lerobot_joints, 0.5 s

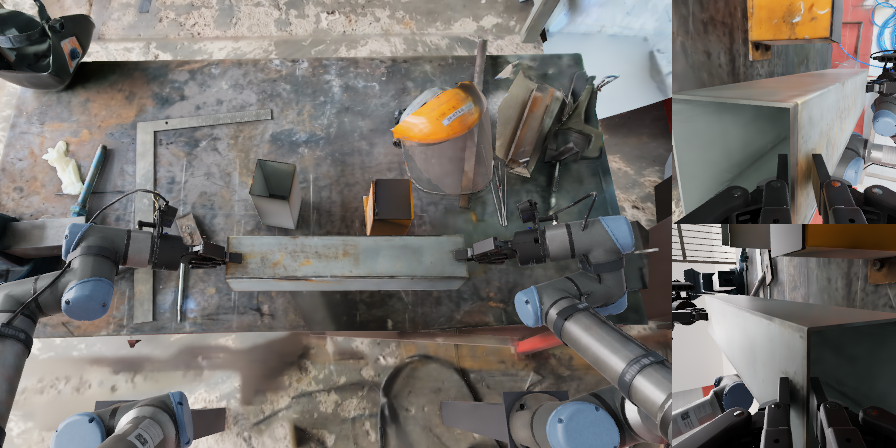R joints -73 -90 -139 -9 151 35, 361 -288 245, 0 91 -41, -1 -41 -91, 15. L joints -77 -76 -130 -88 29 26, 361 204 254, 0 -90 -44, 1 -44 90, 18. Camera 81 -9 1226, 34 -1 -94, -2 -100 0
{"right_j1.pos": -73.5, "right_j2.pos": -89.5, "right_j3.pos": -139.1, "right_j4.pos": -9.4, "right_j5.pos": 151.0, "right_j6.pos": 35.3, "right_grip.pos": 18, "left_j1.pos": -77.4, "left_j2.pos": -76.0, "left_j3.pos": -129.9, "left_j4.pos": -88.0, "left_j5.pos": 28.7, "left_j6.pos": 25.6, "left_grip.pos": 20}

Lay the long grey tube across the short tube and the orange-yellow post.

{"right_j1.pos": -73.8, "right_j2.pos": -89.6, "right_j3.pos": -126.7, "right_j4.pos": -13.4, "right_j5.pos": 149.1, "right_j6.pos": 43.8, "right_grip.pos": 0, "left_j1.pos": -79.7, "left_j2.pos": -89.7, "left_j3.pos": -103.9, "left_j4.pos": -101.8, "left_j5.pos": 30.4, "left_j6.pos": 27.9, "left_grip.pos": 0}
